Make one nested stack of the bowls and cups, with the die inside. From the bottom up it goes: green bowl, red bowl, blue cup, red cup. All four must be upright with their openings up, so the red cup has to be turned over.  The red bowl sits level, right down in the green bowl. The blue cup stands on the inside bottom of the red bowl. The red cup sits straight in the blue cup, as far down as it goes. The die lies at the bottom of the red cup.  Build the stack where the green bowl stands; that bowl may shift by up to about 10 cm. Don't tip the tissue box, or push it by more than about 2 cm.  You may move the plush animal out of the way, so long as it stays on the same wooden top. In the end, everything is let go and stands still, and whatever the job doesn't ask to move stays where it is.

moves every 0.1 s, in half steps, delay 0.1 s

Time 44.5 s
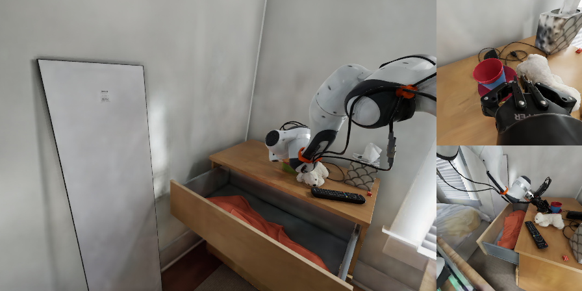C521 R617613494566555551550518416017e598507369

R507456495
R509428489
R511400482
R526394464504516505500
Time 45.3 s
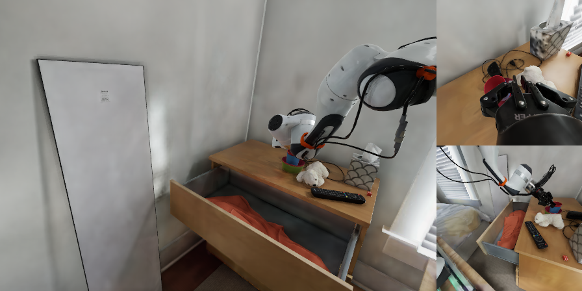C521 R620598492568556547536530412019e601496365

R570466395530584549519
R573472399530586551516
R575476398530588551506
R580484400529588553500
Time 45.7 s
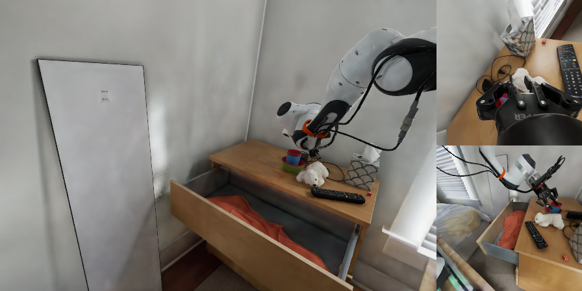C521 R630594483569567530490548413038e606489363

R580492400529588553500
R582504402529586553500
R582512406532586555500
R582524412534584556500
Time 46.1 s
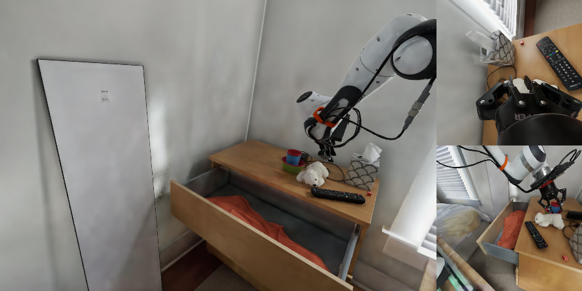C521 R643593473560579514444553436038e614482361

R582532414534584556500
R588540417534586556500
R588546419534586556500
R592550424536586555500
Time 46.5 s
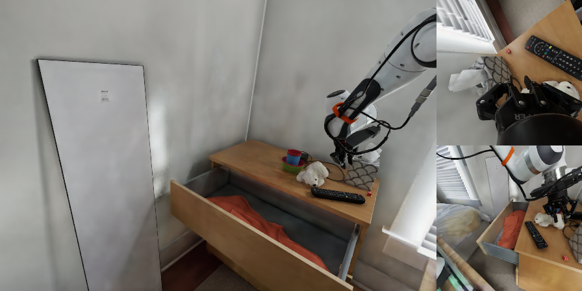C521 R657599465542591508413542476038e623476360

R593552426536586555500
R583550429533580552500
R574546434532574548500
R551532446526558538500
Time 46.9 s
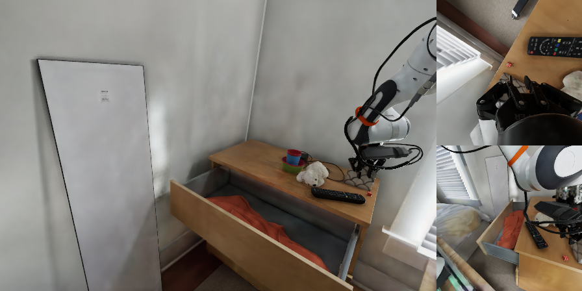C521 R674608458522597512404519522038e633475361

R534520457519542530500
R510506467511524519500
R493496475506512513500
R486492477505504507500
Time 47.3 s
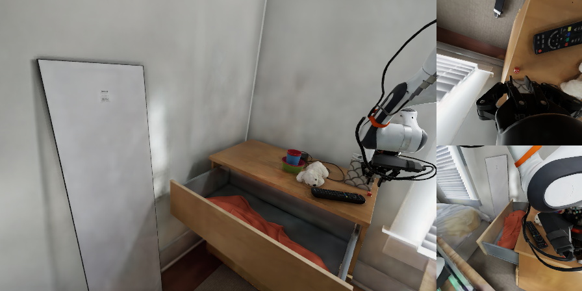C521 R682613454512598517410504544038e641475362

R486490477502502506500
R490492476
R491492475
R495492479
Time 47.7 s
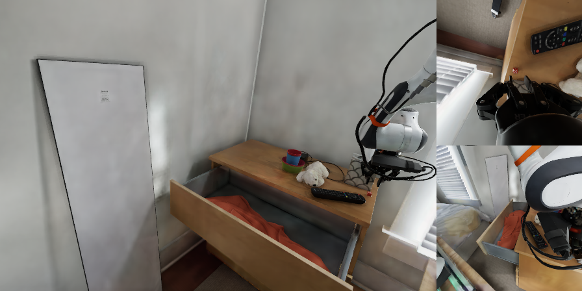C521 R681612454511598518411502545038e641474361

R495494485
R497496492
hold
hold
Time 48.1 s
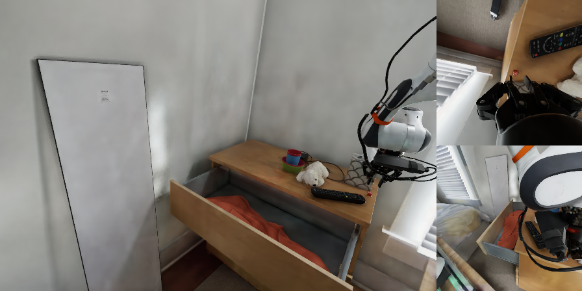C521 R680611451509598518411500545038e642472359

R501502504
R503502503
R505502502
R505504502
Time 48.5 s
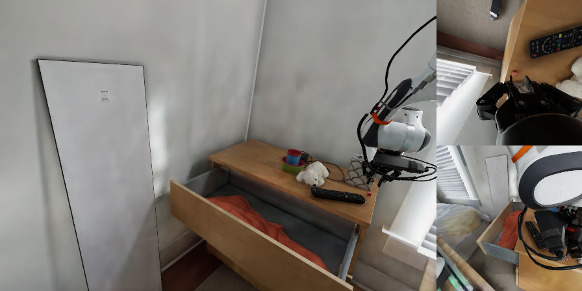C521 R679611451509598518411500545038e641472359

R505504502
R503504503
R503504501
R501504502
R501504502
R501504502
R501504504
R501502504
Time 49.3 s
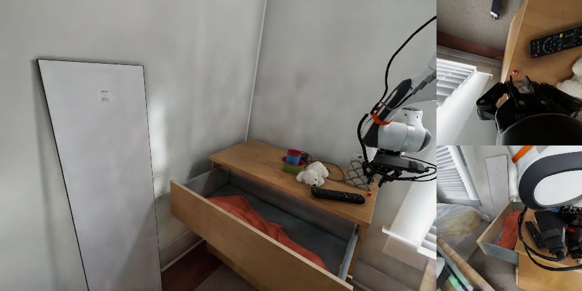C521 R680611451509598518411501545038e641472359

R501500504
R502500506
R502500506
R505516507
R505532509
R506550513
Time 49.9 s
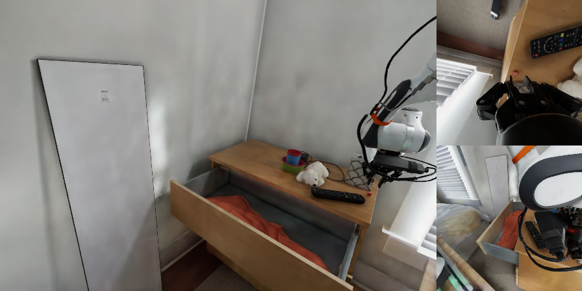C521 R680612451510598518411501545038e641473360

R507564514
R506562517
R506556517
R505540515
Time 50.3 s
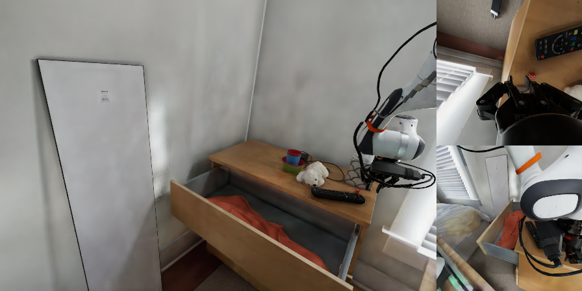C521 R681620452511598517411502546038e641478365

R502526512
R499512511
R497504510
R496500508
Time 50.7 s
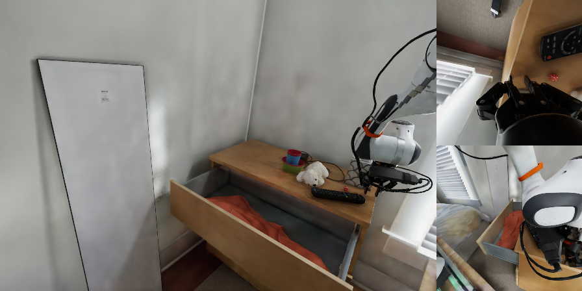C521 R682624453512598517411503546038e642481368

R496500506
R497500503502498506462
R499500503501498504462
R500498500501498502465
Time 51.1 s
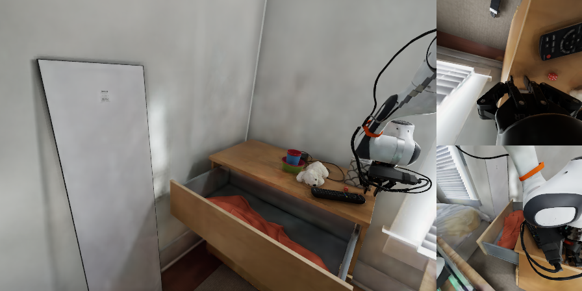C521 R681625454510598518411501545029e642481368

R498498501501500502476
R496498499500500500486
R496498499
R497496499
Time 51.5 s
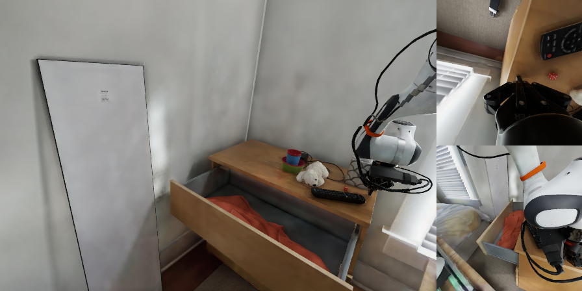C521 R682625454509598518411500545000e644481368

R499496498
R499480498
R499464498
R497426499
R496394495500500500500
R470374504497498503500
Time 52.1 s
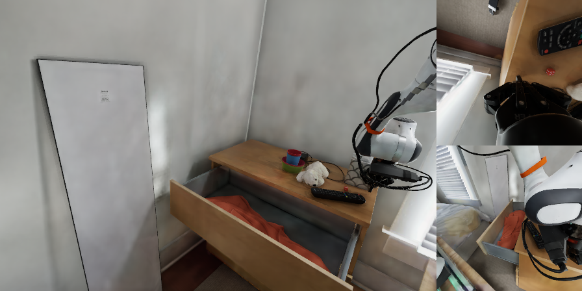C521 R682620456510597520410500544000e643479366

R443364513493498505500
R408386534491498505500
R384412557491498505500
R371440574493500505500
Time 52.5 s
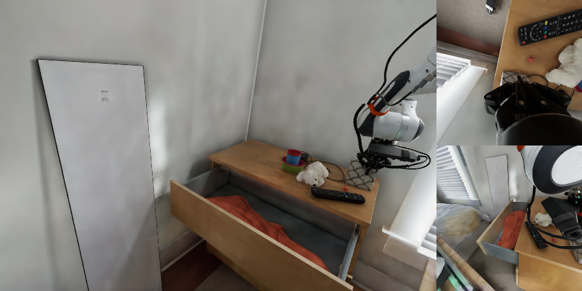C521 R673601463506598521409497541000e640472358

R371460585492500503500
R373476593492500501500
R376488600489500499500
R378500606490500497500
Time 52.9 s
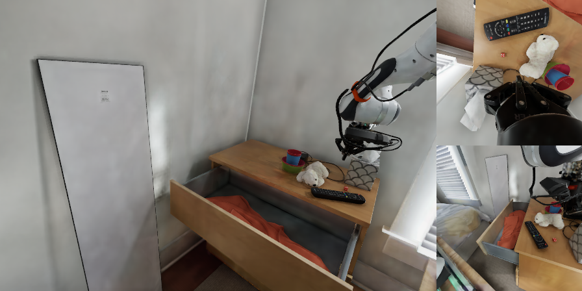C521 R650592475500598522408492539000e635473359

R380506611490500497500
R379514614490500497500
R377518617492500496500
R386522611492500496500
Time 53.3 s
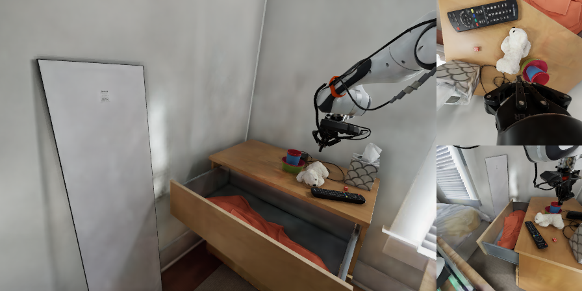C521 R629590490496598520407489536000e629481367

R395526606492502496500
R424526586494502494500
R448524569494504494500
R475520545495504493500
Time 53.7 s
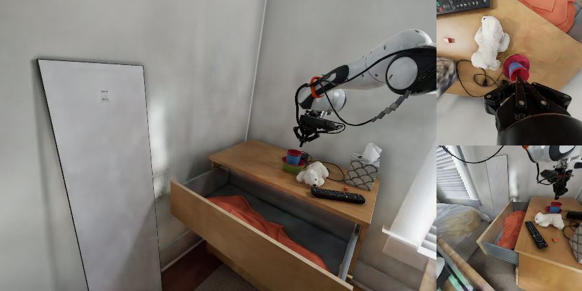C521 R612591503494598519407488534000e625494375

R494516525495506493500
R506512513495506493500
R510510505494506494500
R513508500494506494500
